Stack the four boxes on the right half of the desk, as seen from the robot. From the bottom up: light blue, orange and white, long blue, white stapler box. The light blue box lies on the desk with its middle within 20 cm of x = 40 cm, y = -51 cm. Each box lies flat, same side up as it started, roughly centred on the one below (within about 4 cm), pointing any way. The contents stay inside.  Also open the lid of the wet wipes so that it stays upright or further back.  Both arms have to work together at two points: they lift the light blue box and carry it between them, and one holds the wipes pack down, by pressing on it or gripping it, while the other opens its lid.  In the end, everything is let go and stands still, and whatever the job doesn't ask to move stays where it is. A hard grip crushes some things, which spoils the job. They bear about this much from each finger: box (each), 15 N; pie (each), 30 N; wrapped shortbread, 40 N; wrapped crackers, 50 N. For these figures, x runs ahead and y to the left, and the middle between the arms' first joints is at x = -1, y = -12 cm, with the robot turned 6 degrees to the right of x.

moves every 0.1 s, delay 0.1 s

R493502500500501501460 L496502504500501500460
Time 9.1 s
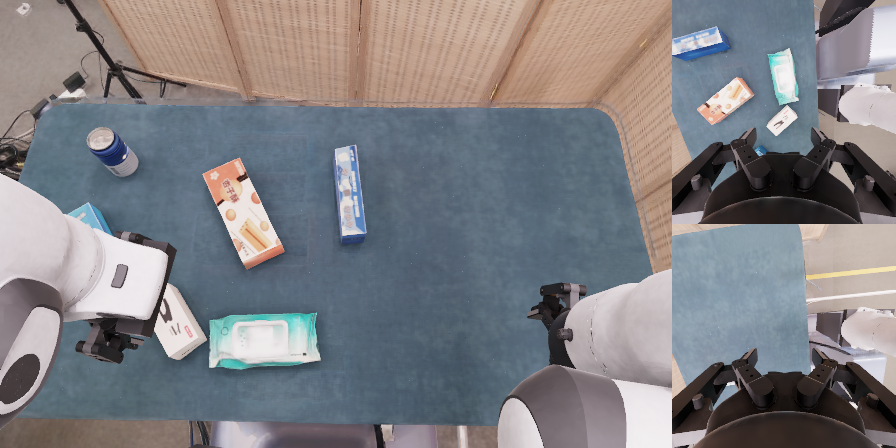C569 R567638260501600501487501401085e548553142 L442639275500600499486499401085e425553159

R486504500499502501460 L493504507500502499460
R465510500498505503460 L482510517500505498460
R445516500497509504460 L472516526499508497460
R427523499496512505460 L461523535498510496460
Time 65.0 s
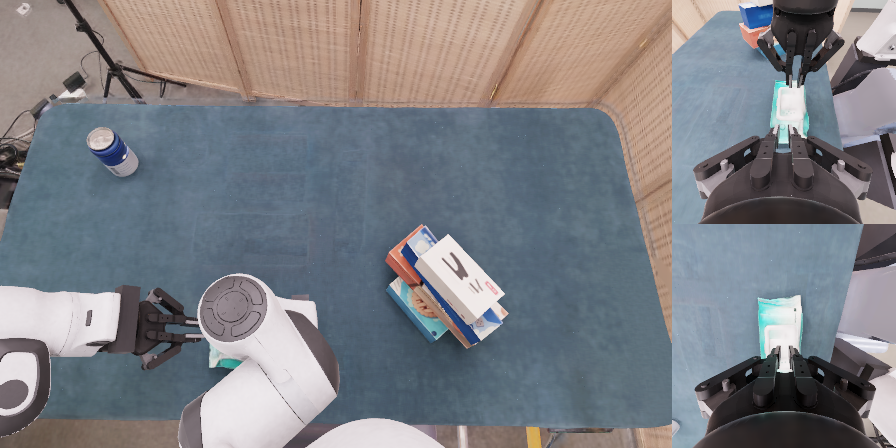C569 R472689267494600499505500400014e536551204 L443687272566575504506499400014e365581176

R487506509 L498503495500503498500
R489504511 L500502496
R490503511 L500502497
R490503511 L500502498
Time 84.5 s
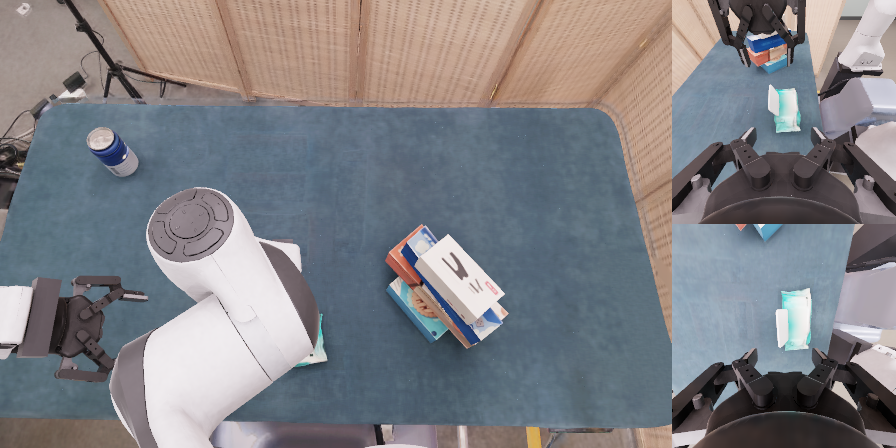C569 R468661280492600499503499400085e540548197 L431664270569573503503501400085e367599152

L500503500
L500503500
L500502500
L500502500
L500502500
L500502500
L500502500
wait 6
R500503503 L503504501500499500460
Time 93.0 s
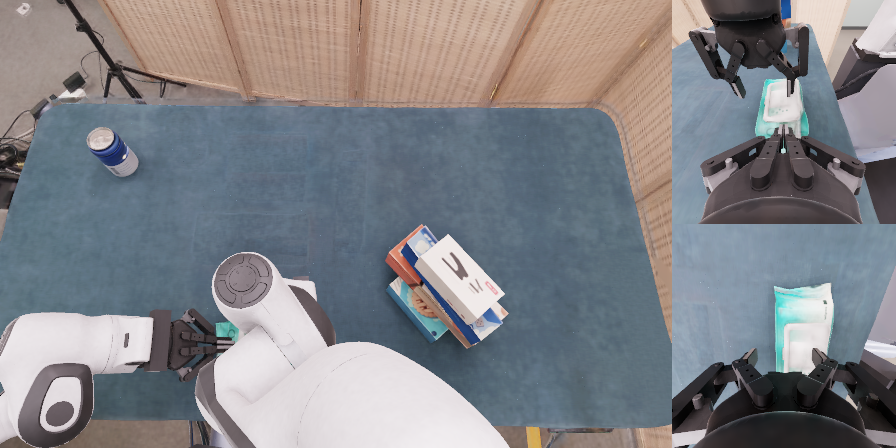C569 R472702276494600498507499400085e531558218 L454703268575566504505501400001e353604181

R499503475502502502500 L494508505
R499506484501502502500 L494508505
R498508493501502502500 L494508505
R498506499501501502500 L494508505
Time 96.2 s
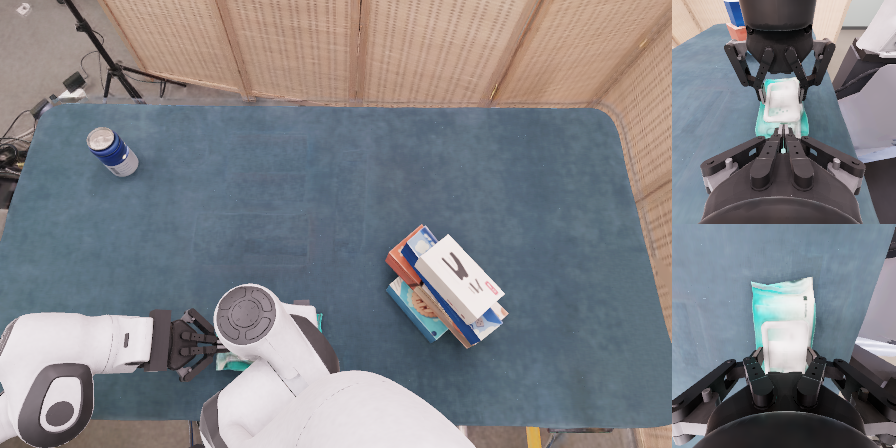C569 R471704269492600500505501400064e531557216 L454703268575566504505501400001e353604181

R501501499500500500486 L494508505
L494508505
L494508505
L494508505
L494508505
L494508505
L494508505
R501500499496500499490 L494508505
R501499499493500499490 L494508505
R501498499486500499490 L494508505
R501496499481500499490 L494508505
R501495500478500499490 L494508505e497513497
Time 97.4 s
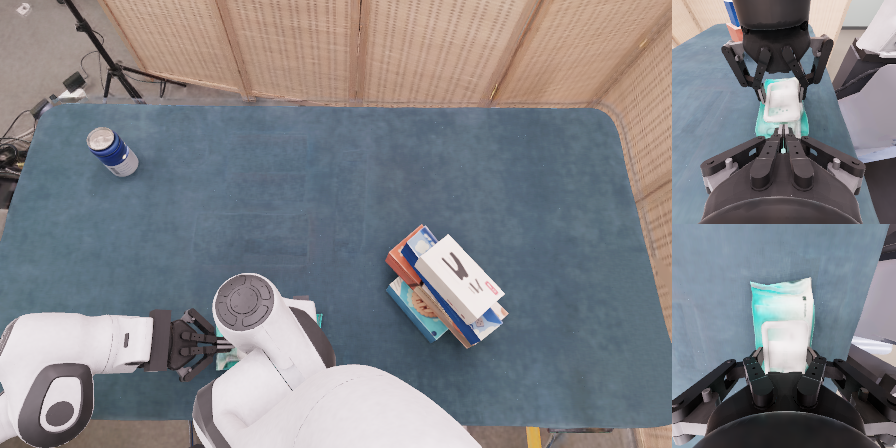C569 R471703269493600493505494400064e531558217 L454703268575566504505501400001e353604181

R501495500476500499490 L494508505e497514497
R501495501476500499490 L494508505
R500495501476499499490 L493508504
R500495501476499499490 L493508504
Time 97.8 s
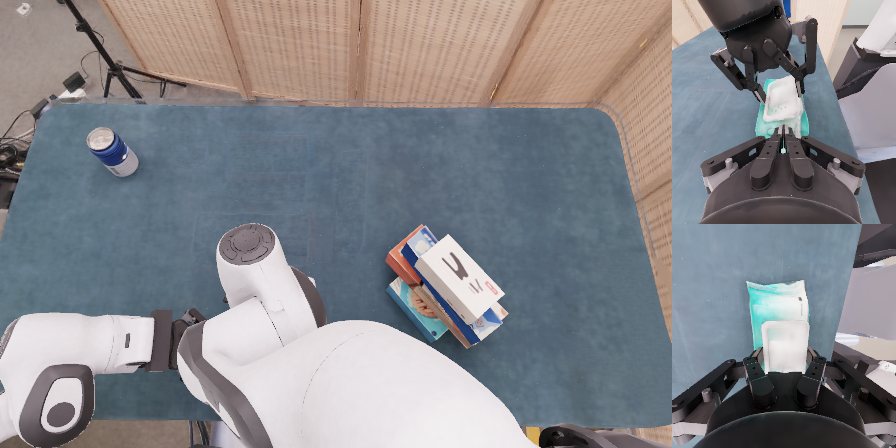C569 R471702269494596472504472404064e532561222 L454703268575566504505501400001e353605181

R499495501476499499490 L493508504
R499495501475499499490 L493508504
R499495502475500499490 L493508504
R499496501479500500490 L493508504e497516493
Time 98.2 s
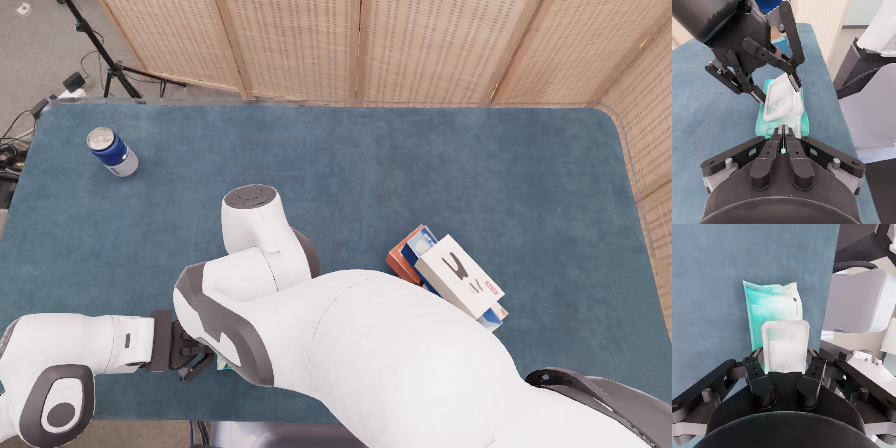C569 R471700270495587452504452412064e532567230 L454703268575566505505502400001e353605181

R499498501483500500490 L493508504e497517493
R499499500489500500490 L493508504
R500500499493500500490 L493508504
R500501499496500501490 L493508504
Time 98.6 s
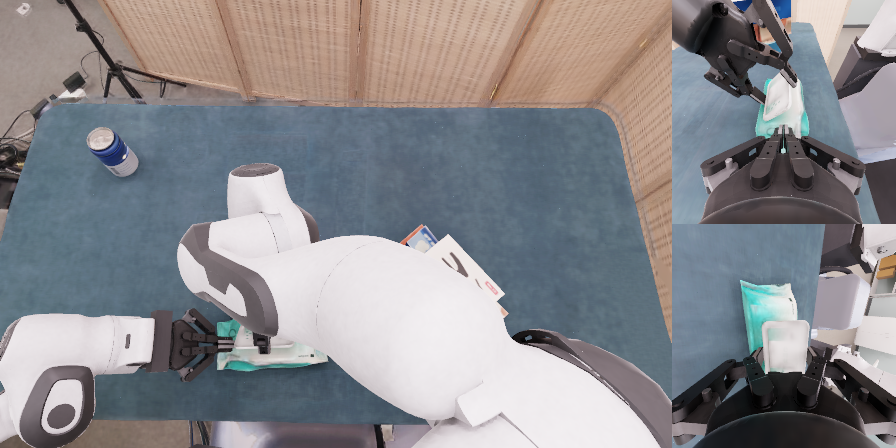C569 R471699271496579439503439421064e532573236 L454703268575566505505502400001e353606180

L493508504
R500501498 L493508504
R500501498 L493508504
R500501498 L493508504
R500501498 L493508504
R500501498498500501521 L493508504
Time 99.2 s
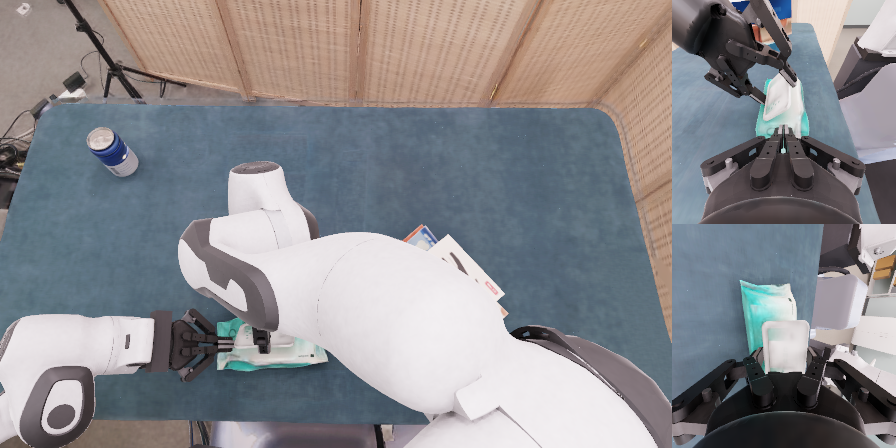C569 R471699271496578438503438421064e532573237 L454703268575566505505502400001e353606180

R500501498498500501521 L493508504
R500501498498500501521 L493508504
R499501501500500501513 L493508504
R499500503500500501505 L493508504
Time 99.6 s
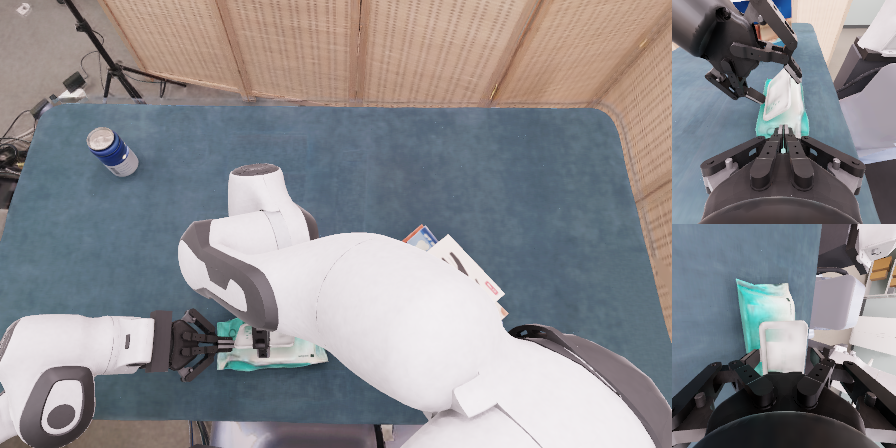C569 R471699269496577437503437423083e532574237 L454703268575566505505502400001e353606180

R499498504 L493508504
R499497503 L493508504
R499498502 L493508504
L493508504
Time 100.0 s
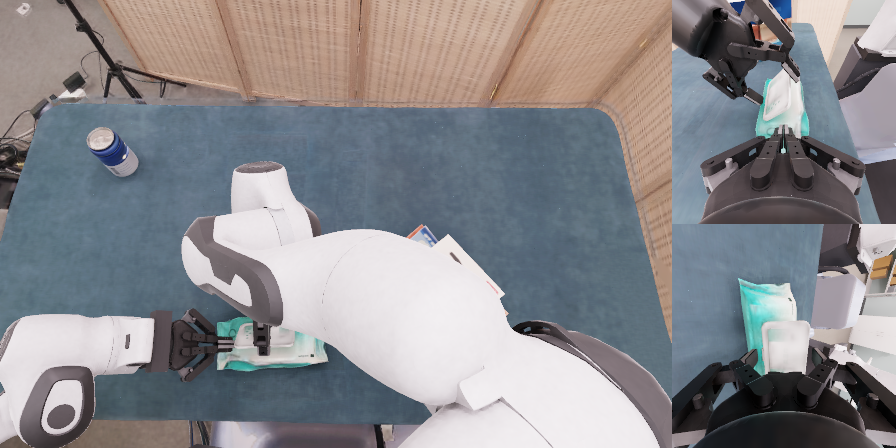C569 R471699271495577437504437423085e533574238 L454703268575566505505502400001e353606180

L493508504
L493508504
L493508504
R501501498504499499500 L493508504
R501501498508499500500 L493508504
R501502497518500501500 L493508504
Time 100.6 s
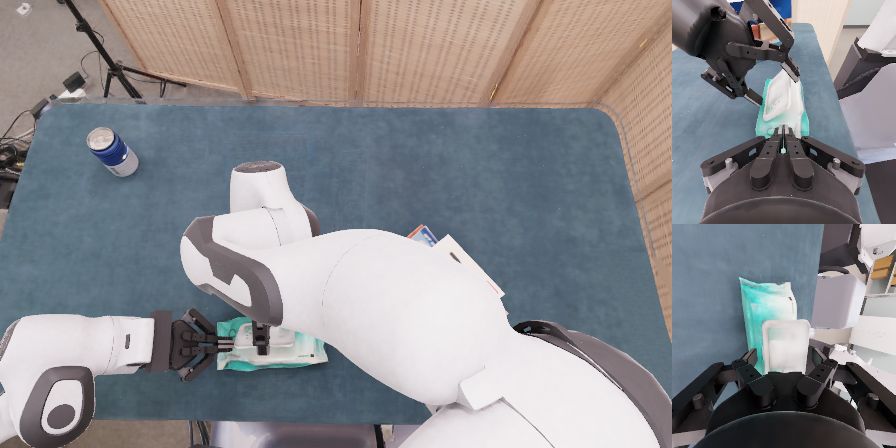C569 R471699271495578437504438422085e533574237 L454703268575566505505502400001e353606180

R503501494526500501500 L493508504
R507498491532500500500 L493508504
R509495491536500500500 L493508504
R511493492537501500500 L493508504e498518493
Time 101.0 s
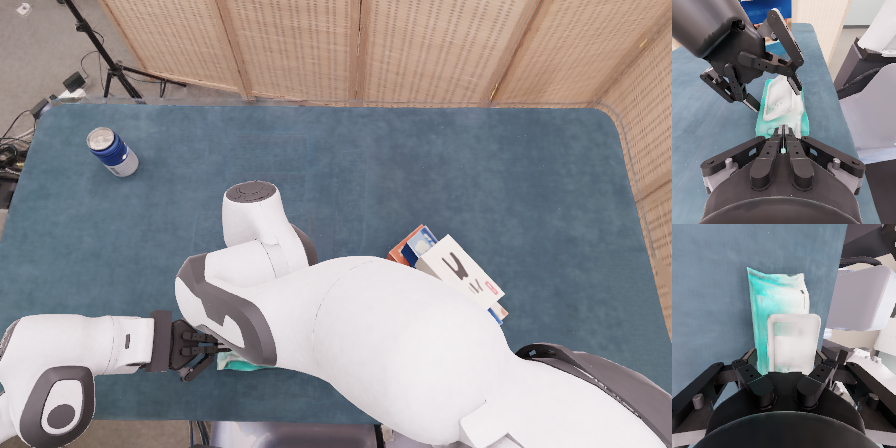C569 R468703271493589455507456411085e532568232 L454703268575566505505502400001e352607180

R514493492537502500500 L493508504e498519492
R516495495532503500500 L493508504
R517497499527503500500 L493508504
R515495505518503500500 L493508504
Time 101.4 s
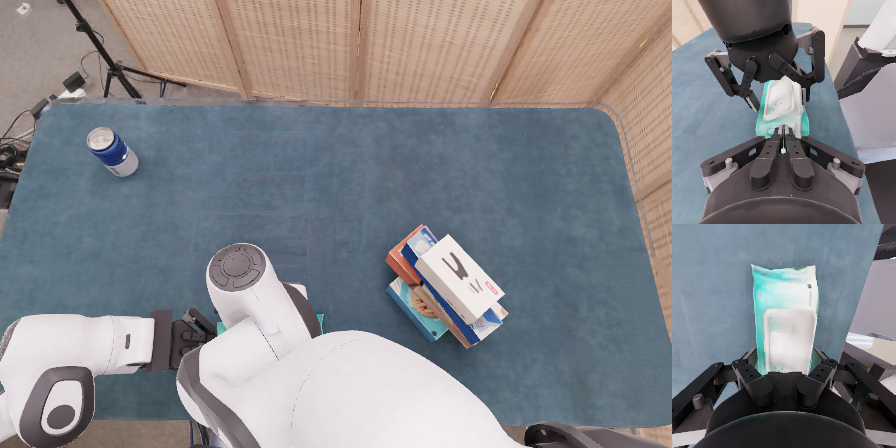C569 R467704270492599487508488401085e531560221 L454703268575566505505502400001e352608179

R513492511511503500500 L493508504
R511484515506504500500 L493508504
R509477518504504500500 L493508504
R507472519504503500500 L493508504e498518493
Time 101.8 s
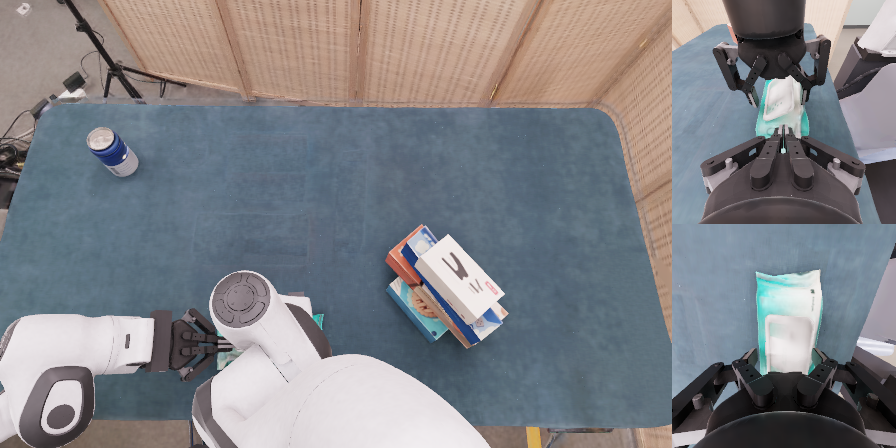C569 R469704271492600497508497400085e530559218 L454703268575566505505502400001e352608179

R506469520503503499500 L493508504e498519492
R506469522501502499500 L493508504
R507471524 L493508504
R506475528 L493508504
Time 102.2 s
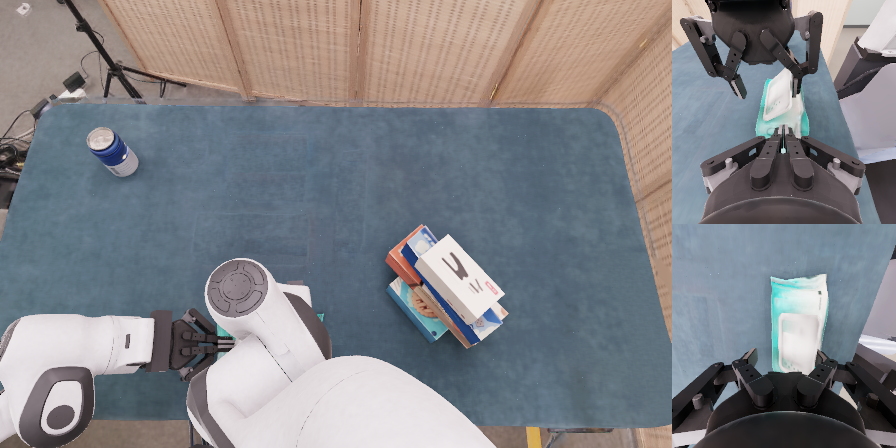C569 R469698276491600499507500400085e532557216 L454703268575566505505502400001e352609178

R506479531 L493508504
R505485533 L493508504
R505490535 L493508504
R503497536 L493508504
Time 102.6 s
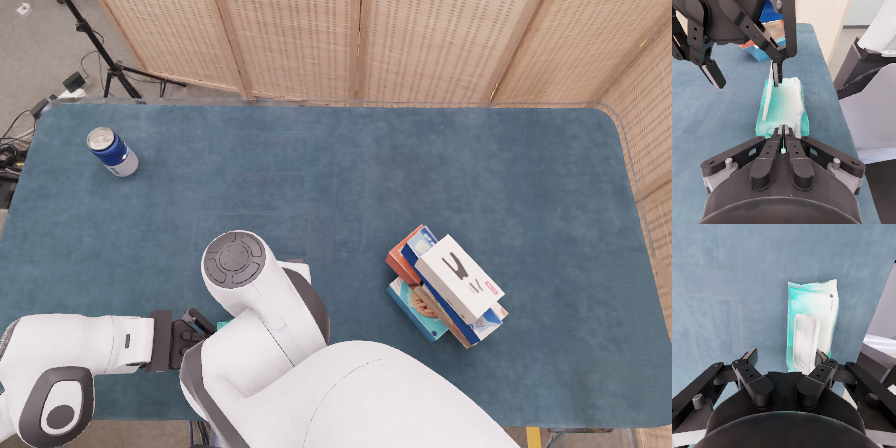C569 R469693284492600500507501400085e533557216 L454703268575566505505502400001e352610177

R502502537 L493508504e499518492
R501504530 L493507504e499519492
R502503524 L493507504
R502495511 L494503504
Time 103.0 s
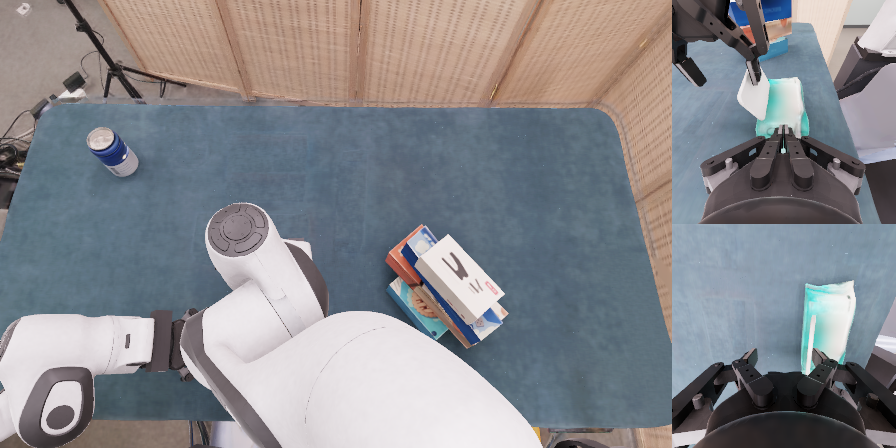C569 R469693292491600500506500400085e532559220 L454703268575566505505502400001e352611177

R504486501 L495500505
R505476491 L493490505
R505468484 L492481505
R506463476 L485466505
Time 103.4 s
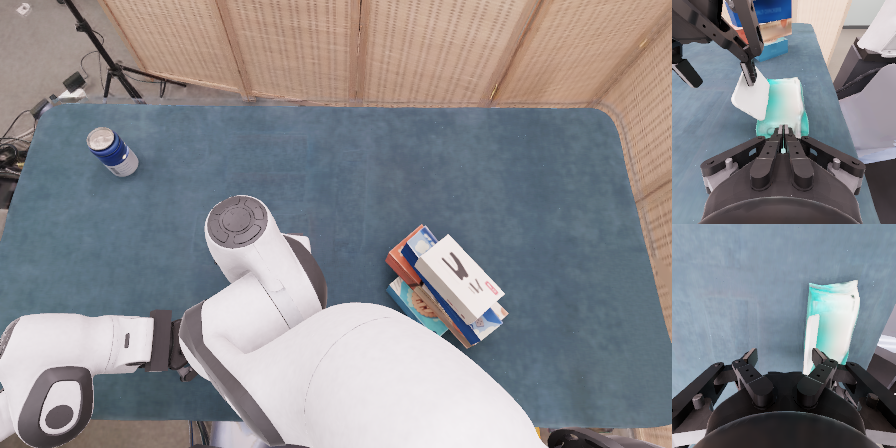C569 R468692293492600499507500400085e532559220 L454703268574567505505501400001e353611175

R509461469 L480453504
R511462465 L478443501499498498499e521502446
R512464463500503500500 L477439498499498497499e524505443
R512469468500503500500 L482447497500499496499
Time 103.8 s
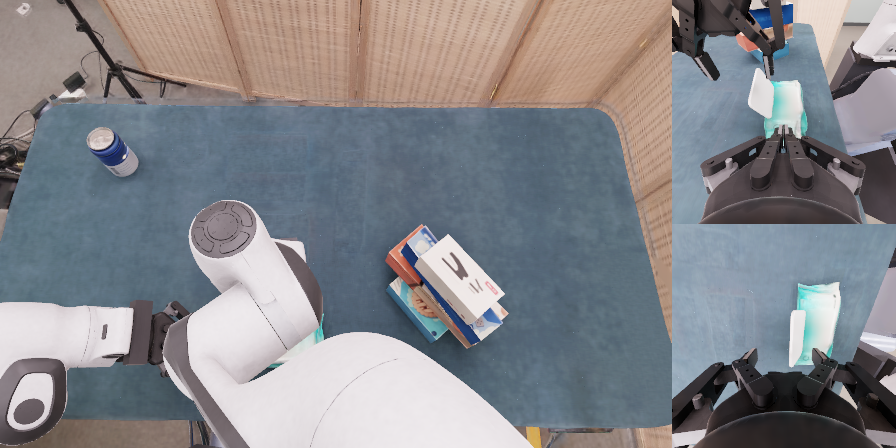C569 R468684287492600499508500400085e534555214 L447693269572569503505500400001e355609167

R512474473500504500500 L488455498501499496499
R511482481500504500500 L495469499501500495499
R510487486500504500500 L501478499501501495499
R508491490500504500500 L503484499501501496499
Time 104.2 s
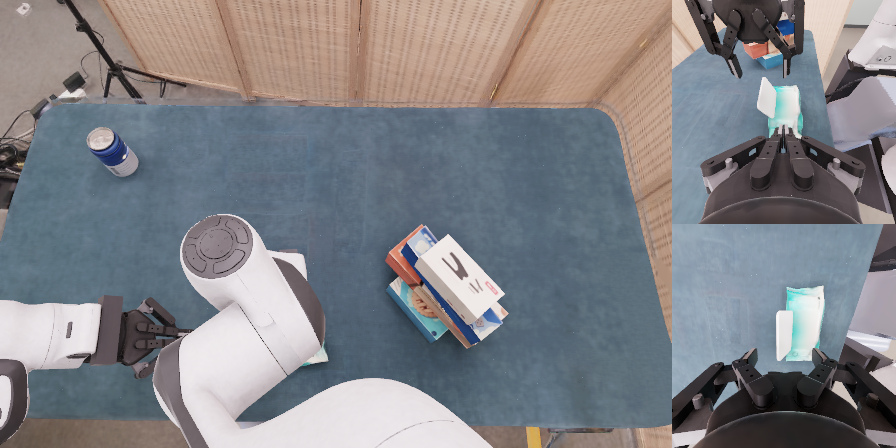C569 R469679281492600500509501400085e537551207 L443683269572569504507499400001e360609158

R507493491499504500500 L503486500501501496499
R506493492499504500500 L502487500501501497499
R505493493500504501500 L502488500501501497499
R505493494500503501500 L501490500501501497499
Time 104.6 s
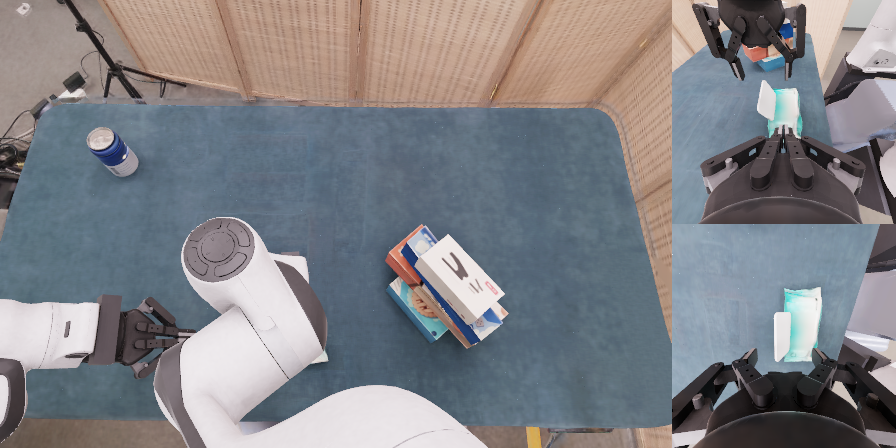C569 R469678280492600499508500400085e537551205 L443682269573568504506499400001e360610157

R504494496 L499493500
R503496498 L499497500
R502498500 L498499500
hold
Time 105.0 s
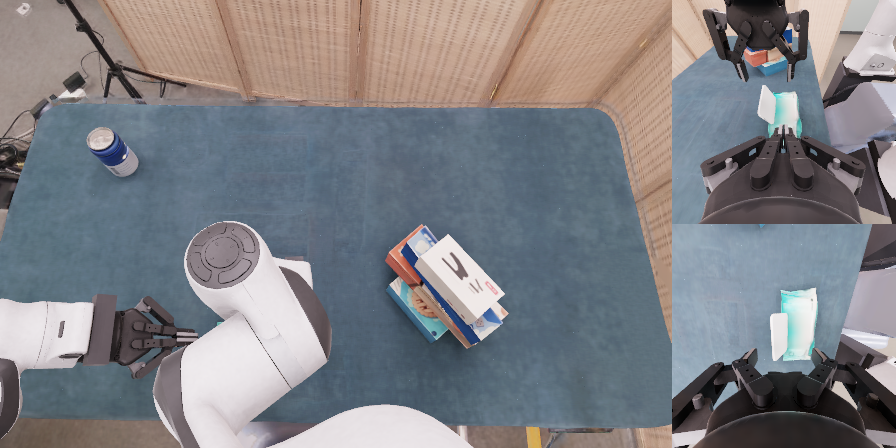C569 R470676279492600500505500400085e538550203 L443679269575566504506500400001e360611156

R500502501
R499502501
R498502501
R498502501
R498502501
R498502501
R499502502
R499502502
R499502502
R499501502
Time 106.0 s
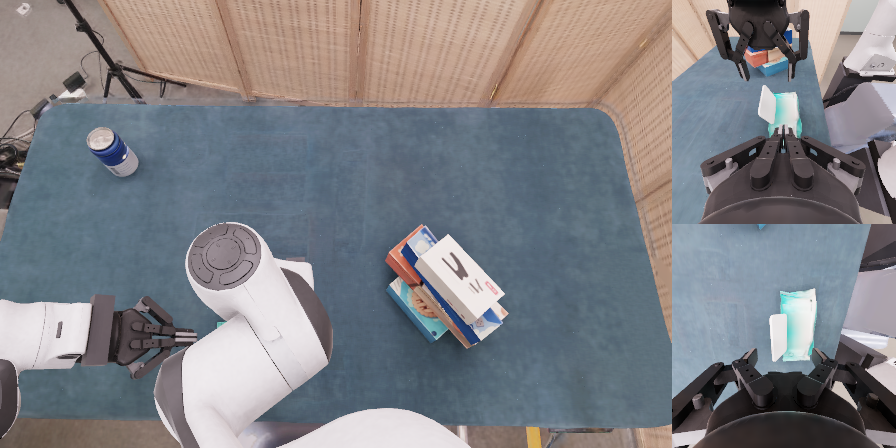C569 R471676279492600500505500400085e538550202 L443679269575566504506500400001e360612155

R498500502
R498500502
R498499503
R498499502
R499500502
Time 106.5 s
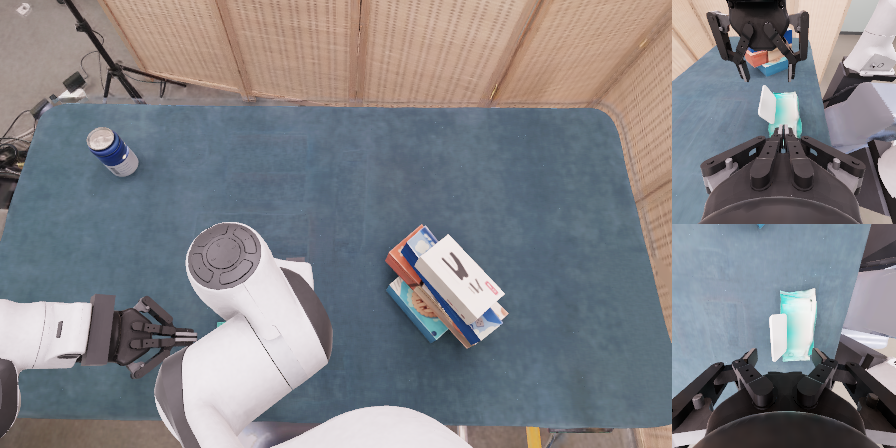C569 R471677279492600500505500400085e538550203 L443679269575566504506500400001e360612156

hold
hold
hold
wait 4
R500495501 L499496500500499500540
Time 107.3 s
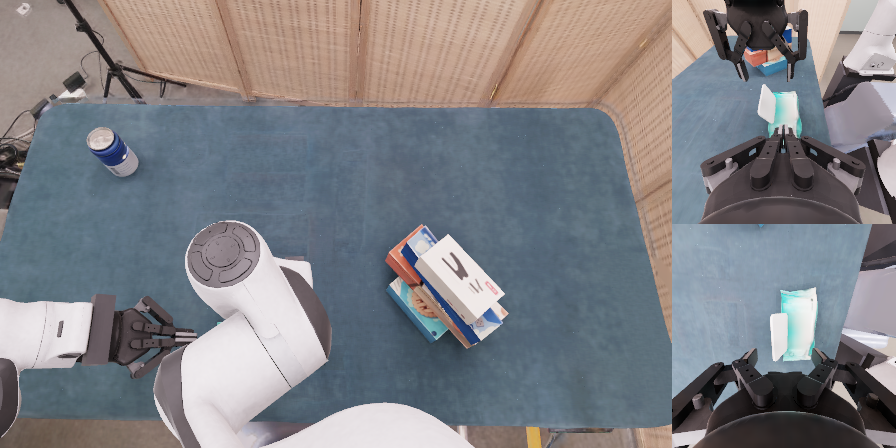C569 R470677279492600500505500400085e538550203 L443680269575566504505499400001e360611156

R500491501 L497492500500499500540
R500480501 L491481499501499500540
R501470500 L485471499501499501540
R502462499 L480463498501499501540
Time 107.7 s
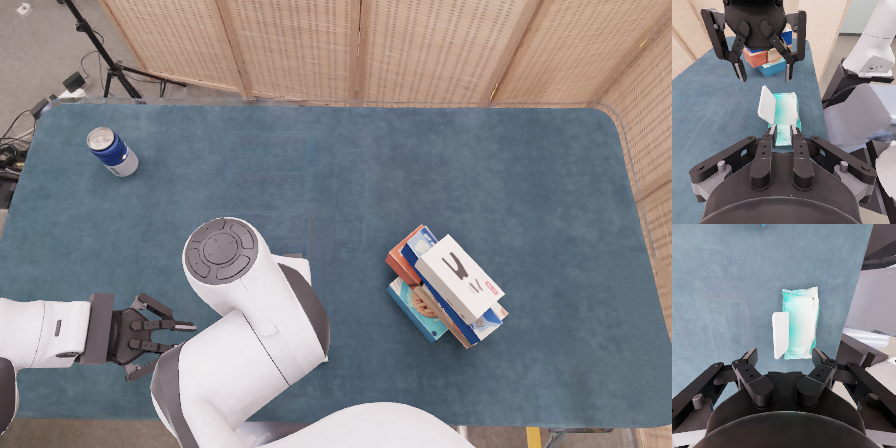C569 R470675280491600500505501400085e538550203 L443678269575566503506498400027e361611155

R503456498 L479458498502499501540
R505461497 L482464498502499500540
R506469496 L487470499502500499536
R506481496 L493480499502500499528
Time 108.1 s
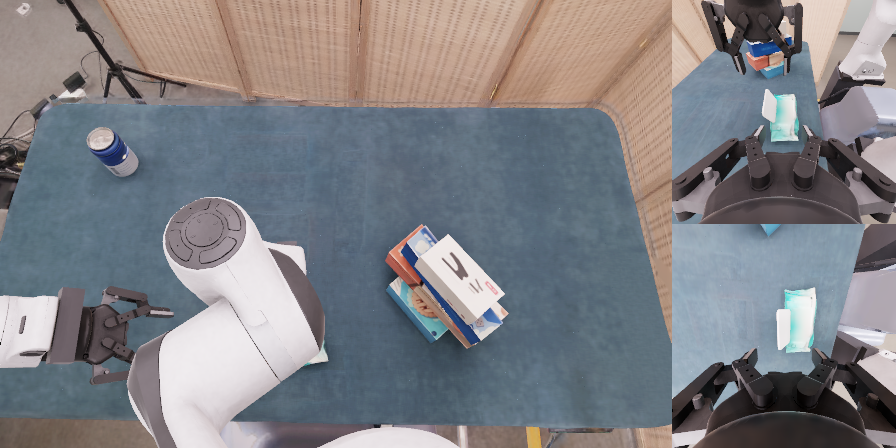C569 R469665281491600500506501400085e540548199 L437669268574567503506498400062e364610151

R506490495 L496487499502500499519e504506492
R505495495 L498491499502500499510e504504493
R505497495 L498493498
R505497495 L497494498
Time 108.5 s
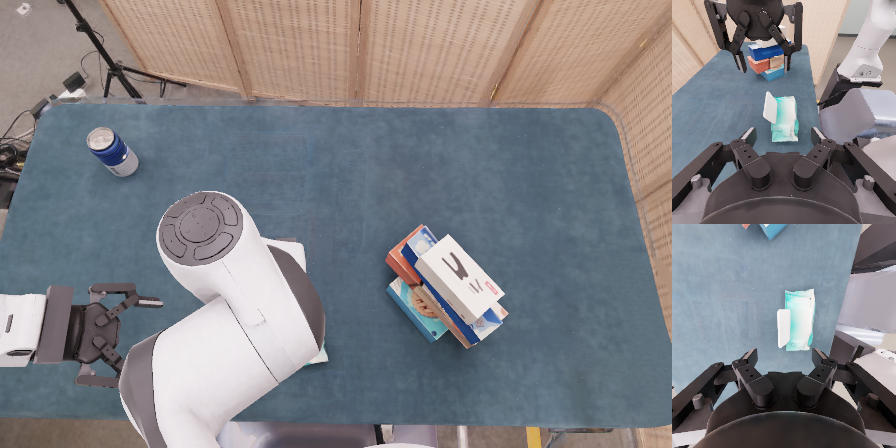C569 R469662281491600501506501400085e540548197 L437666269575566503506499400085e364611150

R505497495 L497494498
R505496496 L497495498
R504496497 L499496499
R503497498 L501497499
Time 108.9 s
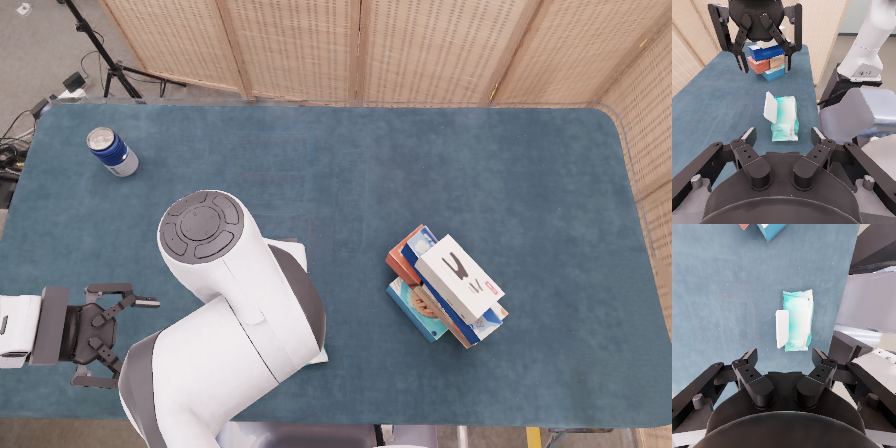C569 R470662280492600500506500400085e541547196 L435665268575566504506500400085e365611149

R502499498 L502498499
R502501498 L503499499
R501502498 L503500499
R501502499
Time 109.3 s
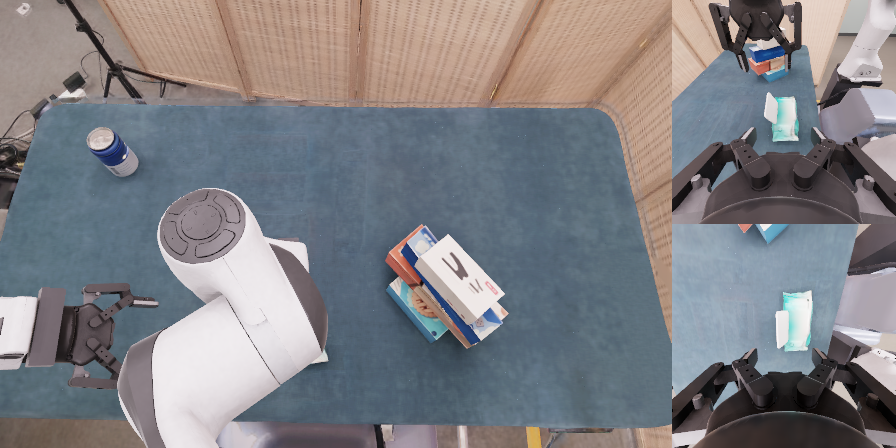C569 R470661280492600500505500400085e541547195 L436665268575566505506500400085e365612148

hold
hold
hold
hold
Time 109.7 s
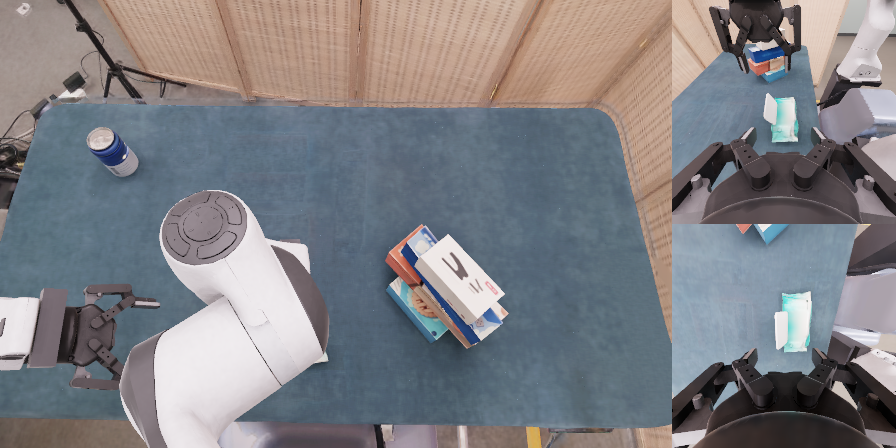C569 R471661280492600499505500400085e541547195 L436665268575566504505500400085e365612148

hold
hold
hold
hold
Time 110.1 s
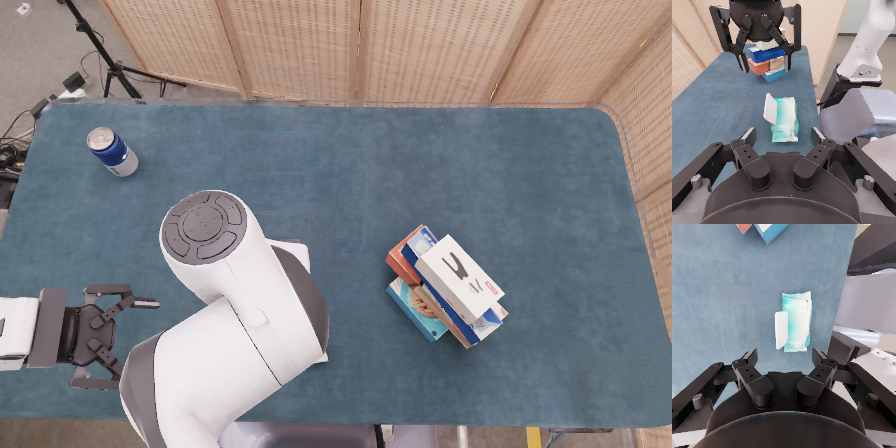C569 R470661280492600499506500400085e541547195 L436665268575566504506500400085e365612148

hold
hold
hold
hold
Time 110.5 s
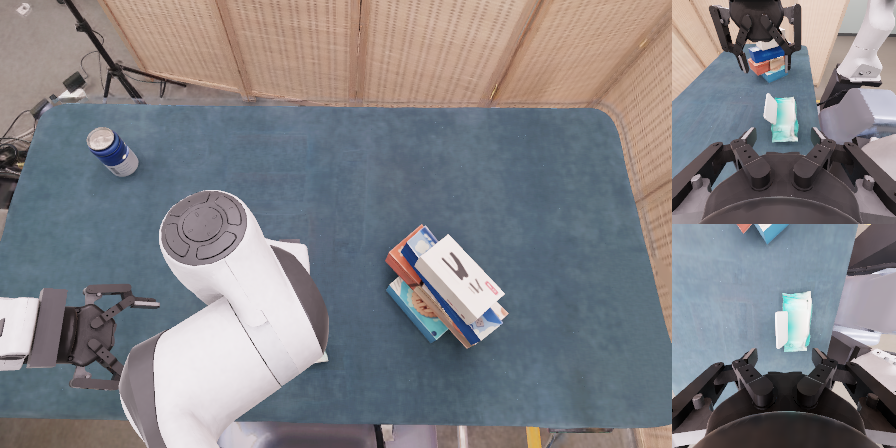C569 R470661280492600500506500400085e541547195 L436665268575566504506500400085e365612148

hold
hold
hold
hold
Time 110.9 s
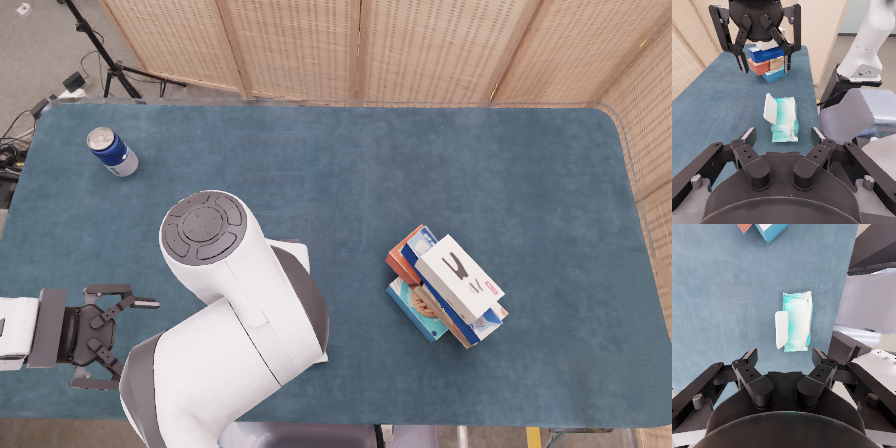C569 R470661280492600500506500400085e541547195 L436665268575566504506500400085e365612148

done
